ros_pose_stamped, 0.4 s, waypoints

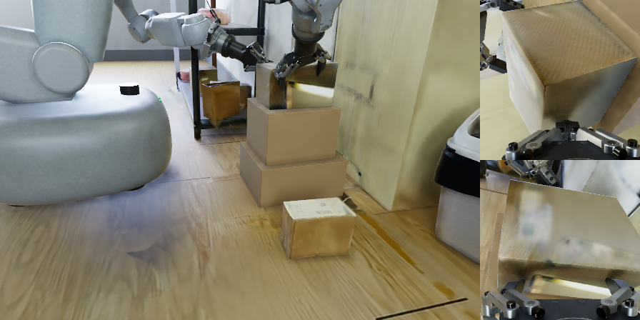R 545 -316 337, 25 62 -74, 95 -2 31, 97. L 545 -186 344, 75 -56 -35, -10 43 -90, 0. Camera 159 -1120 507, 25 88 -41, 96 -27 1
right_pose: {position: {x: 0.5453, y: -0.3165, z: 0.3374}, orientation: {x: -0.627, y: -0.691, z: -0.338, w: 0.124}}
right_gripper: {position: 0.0966}
left_pose: {position: {x: 0.5455, y: -0.1856, z: 0.3436}, orientation: {x: -0.257, y: 0.781, z: -0.467, w: 0.325}}
left_gripper: {position: 0.0000}

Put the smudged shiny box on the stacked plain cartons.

right_pose: {position: {x: 0.5415, y: -0.3383, z: 0.3427}, orientation: {x: -0.627, y: -0.689, z: -0.340, w: 0.128}}
left_pose: {position: {x: 0.5428, y: -0.1717, z: 0.3444}, orientation: {x: -0.255, y: 0.783, z: -0.468, w: 0.322}}
